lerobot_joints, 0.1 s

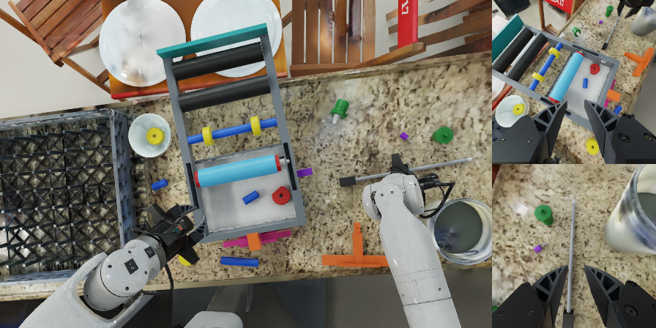R joints -137 27 117 -89 177 -6 -69, 437 -495 99, 12 -37 -92, -97 -25 -2, 28. L joints 100 72 -124 -121 -148 34 -6, 355 5 266, 31 -33 -89, -77 -63 -3, 39. Camera 476 -204 1101, 0 12 -99, 1 -99 -12
{"right_j1.pos": -137.3, "right_j2.pos": 27.2, "right_j3.pos": 116.9, "right_j4.pos": -88.5, "right_j5.pos": 177.4, "right_j6.pos": -5.9, "right_j7.pos": -68.5, "right_grip.pos": 32, "left_j1.pos": 100.2, "left_j2.pos": 72.1, "left_j3.pos": -124.5, "left_j4.pos": -121.4, "left_j5.pos": -148.5, "left_j6.pos": 33.8, "left_j7.pos": -5.6, "left_grip.pos": 44}

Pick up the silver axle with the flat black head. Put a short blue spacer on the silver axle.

{"right_j1.pos": -151.8, "right_j2.pos": 29.0, "right_j3.pos": 126.9, "right_j4.pos": -80.6, "right_j5.pos": 177.4, "right_j6.pos": -6.9, "right_j7.pos": -67.4, "right_grip.pos": 31, "left_j1.pos": 110.5, "left_j2.pos": 80.4, "left_j3.pos": -126.4, "left_j4.pos": -118.4, "left_j5.pos": -149.6, "left_j6.pos": 27.8, "left_j7.pos": -3.4, "left_grip.pos": 43}
